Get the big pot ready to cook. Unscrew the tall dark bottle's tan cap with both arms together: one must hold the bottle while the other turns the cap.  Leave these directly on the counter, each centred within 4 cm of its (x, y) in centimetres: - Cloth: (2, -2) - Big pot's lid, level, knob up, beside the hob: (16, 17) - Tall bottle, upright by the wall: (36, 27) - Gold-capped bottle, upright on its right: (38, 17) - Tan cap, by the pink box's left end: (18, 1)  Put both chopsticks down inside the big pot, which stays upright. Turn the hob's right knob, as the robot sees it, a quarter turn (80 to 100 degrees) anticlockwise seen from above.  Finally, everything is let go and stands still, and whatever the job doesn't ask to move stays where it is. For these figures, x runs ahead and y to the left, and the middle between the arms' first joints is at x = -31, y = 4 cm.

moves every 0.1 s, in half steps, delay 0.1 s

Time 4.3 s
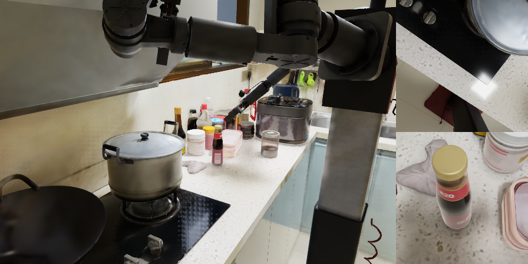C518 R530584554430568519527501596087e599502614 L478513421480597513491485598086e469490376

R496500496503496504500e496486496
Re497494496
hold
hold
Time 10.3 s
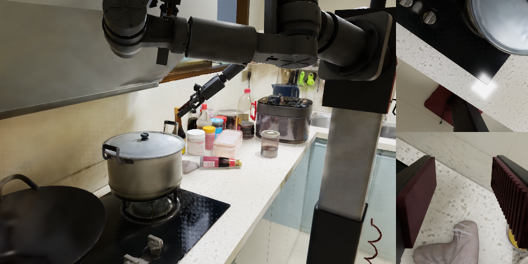C518 R481575546424564508497483599050e596509604 L478513421480597513491485598086e469490376

R522506500528474494535
R522506500528474494519
R523508503528474494507
R523510503528474494500
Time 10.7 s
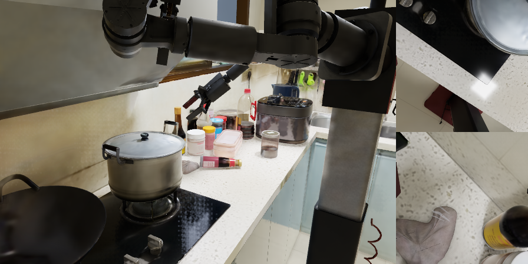C518 R486577546425566507476463590084e596505606 L478513421480597513491485598086e469490376

R521510502528474494500
R522510500528474494500
R524512501525474495500
R524514501525474495500
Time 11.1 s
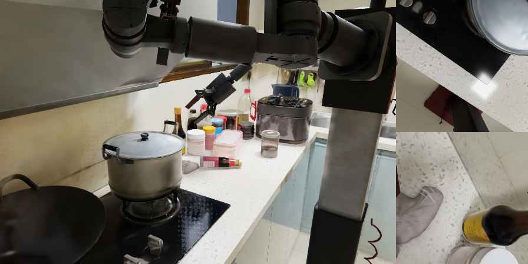C518 R491579546427568506457447574084e596501608 L478513421480597513491485598086e469490376

R523514503527474495500
R522514500527474495500
R524514501528474494500
R524516501526472493500
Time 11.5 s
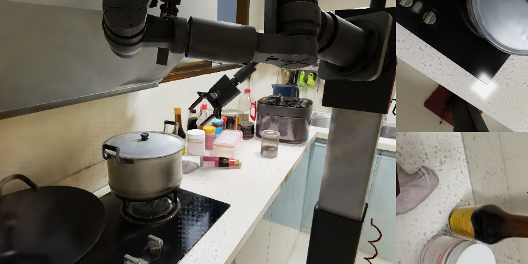C518 R496582546429570506442436551084e596497609 L478513421480597513491485598086e469490376

R522516500525472495500
R513510502514486498500
R513510502514486498500
R520514501522476496500
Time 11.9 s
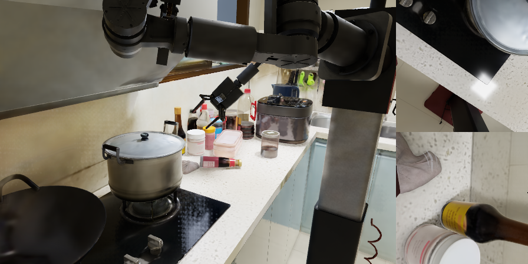C518 R499585546430571505434432531084e597495610 L478513421480597513491485598086e469490376

R513510500515484496500
R513512500513484497500
R518516500520476496500
R514512503515484496500
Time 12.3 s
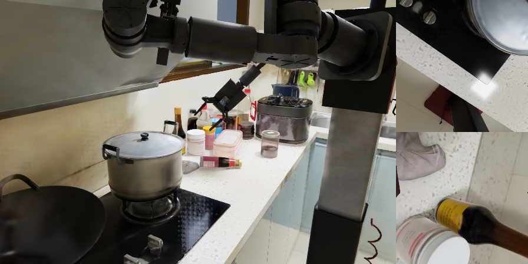C518 R503588546431572504428431510084e597493610 L478513421480597513491485598086e469490376

R513512500515484496500
R518516500521478497500
R515512501514484498500
R514514498515482496500
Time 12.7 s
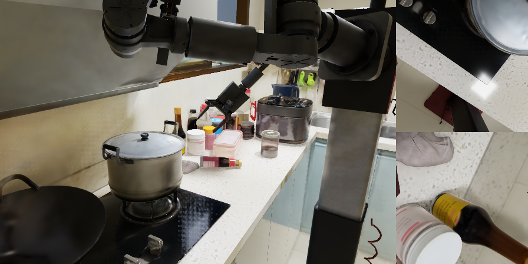C518 R506591546432573504427432493084e596491610 L478513421480597513491485598086e469490376

R518518500520478496500
R514514503514484498500
R515514501515482496500
R518518500520476496500
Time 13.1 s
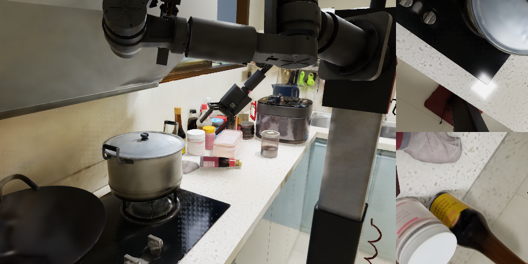C518 R509594546433574504428436474084e596489610 L478513421480597513491485598086e469490376

R513514500514482498500
R513514500515484496500
R518518500518478496500
R516516499514482498500
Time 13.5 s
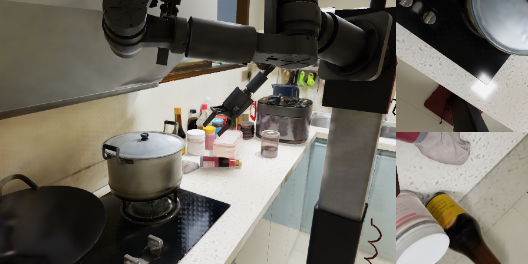C518 R513597546435576503432443455084e596487609 L478513421480597513491485598086e469490376

R515516501514482498500
R517520502520478496500
R513516500515482496500
R514516498515482496500
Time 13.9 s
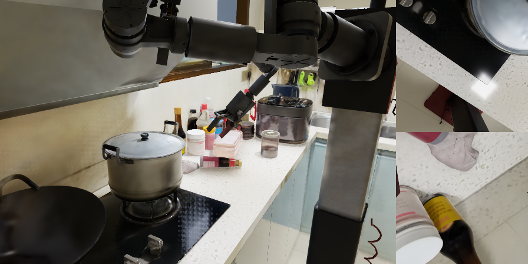C518 R516601546436577503438450439084e595486607 L478513421480597513491485598086e469490376

R518520500517478497500
R515518501514480498500
R515518501515480496500e496488487
R518520500517478497500
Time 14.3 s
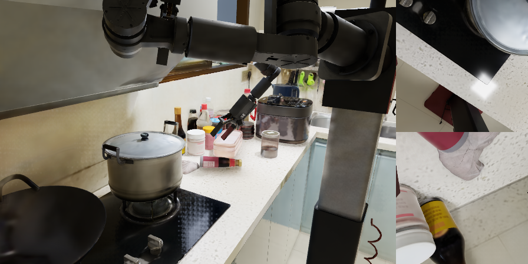C518 R520605546437578502448460425084e595485606 L478513421480597513491485598086e469490376

R513518500514482498500
R515520501515480496500
R518522500517478497500
R515520501514482498500
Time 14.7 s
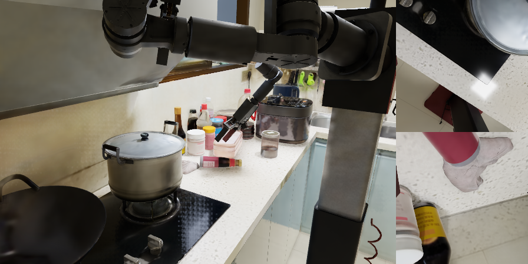C518 R523609546438579502460470413084e594483603 L478513421480597513491485598086e469490376

R513518500513482497500
R513516500513482497500
R513516500513484497500
R510514498510486498500
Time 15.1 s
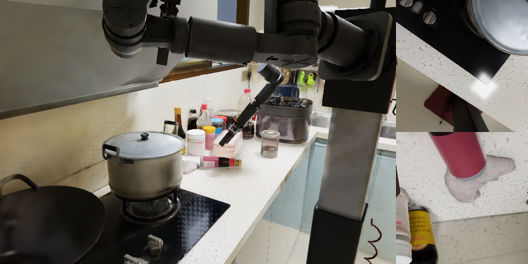C518 R526613546440580501472480406084e593483601 L478513421480597513491485598086e469490376

R509512500509488500500
R509512500509488500500
R509512500508488497500
R507510499508490497500
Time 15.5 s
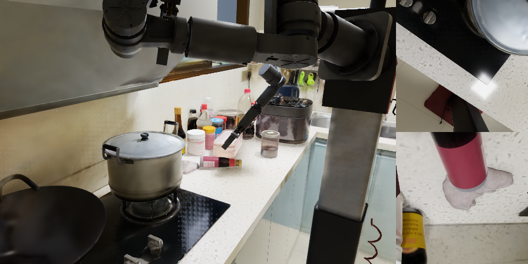C518 R528615546440580501481486403084e593483599 L478513421480597513491485598086e469490376

R506510501507492499500
R506510501504492500500
R504506500503494499500
R504506500504494500500
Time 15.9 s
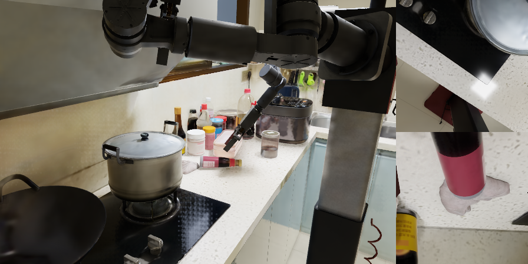C518 R529617546440580500486490402084e592483598 L478513421480597513491485598086e469490376

R504506500504494500500
R504506500505494498500
R504506500504494497500
R504506500503496499500
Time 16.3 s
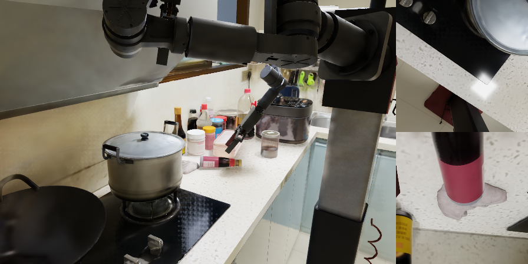C518 R530618545441581500490493401084e592483597 L478513421480597513491485598086e469490376

R504504502502496501500
R504504502503496499500
R502504501
R503504499503496499500
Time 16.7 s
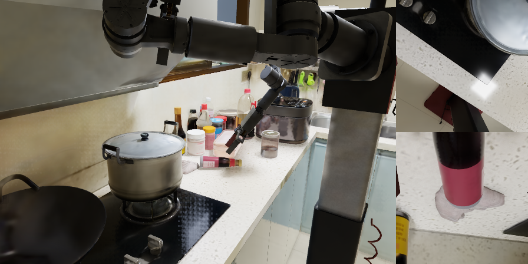C518 R531619546442581500492495400084e592483597 L478513421480597513491485598086e469490376

R503504499
R502504501503496499500
R504504502504496500500
R504504500
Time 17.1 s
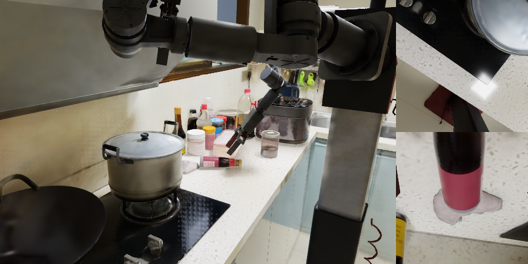C518 R531620546442582500496497400084e592483596 L478513421480597513491485598086e469490376

R503504499502496501500
R502504501503494499500
hold
hold
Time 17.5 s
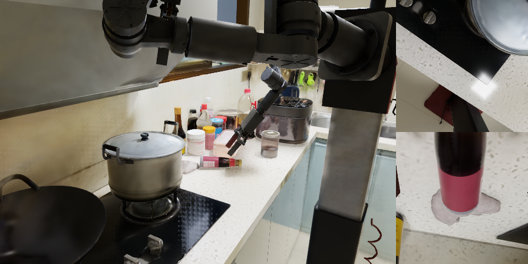C518 R532620546442581500498499400084e592483596 L478513421480597513491485598086e469490376

hold
hold
hold
R496512500500500500487
R489522499500500500487
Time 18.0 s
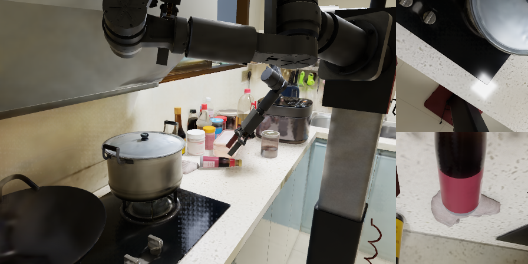C518 R531620546442581500498499400082e592484596 L478513421480597513491485598086e469490376

R487526500500500500490
R488526501
R488526501
R491518500
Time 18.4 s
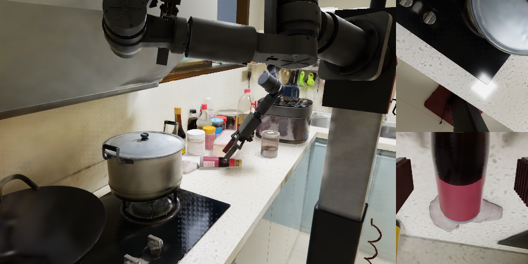C518 R528626546442581500498499400069e591488595 L478513421480597513491485598086e469490376

R491518500
R488524501
R488528501
R488526501
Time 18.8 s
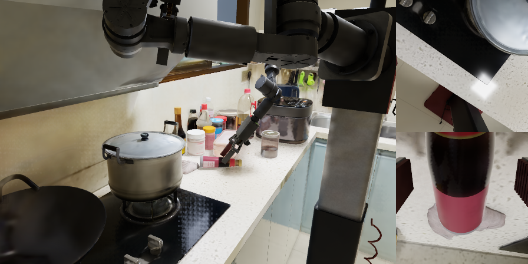C518 R526630546442581500498499400069e591492594 L478513421480597513491485598086e469490376

R489524499
R491518500
R497510501500502500460
R500504500500502500460
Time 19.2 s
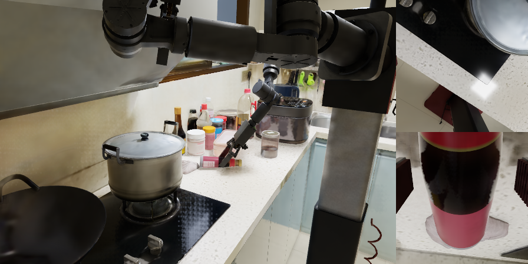C518 R524634546442581500498499400061e591495593 L478513421480597513491485598086e469490376

R501500498500500500460
R500500500500500500460
R500500500500500500460
R500500500500500500460
